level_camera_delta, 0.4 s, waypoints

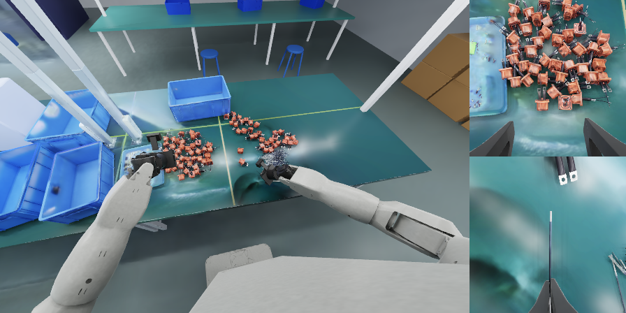R 173 804 393, -38 85 37, 62 -6 78, 1. L -286 547 345, -13 76 64, 98 0 20, 57. Base. Head -12 57. Camera 852, 1 84 55, 100 -2 0

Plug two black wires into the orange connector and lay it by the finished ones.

R498500499491527516499 L500500500500500500501 B500500500
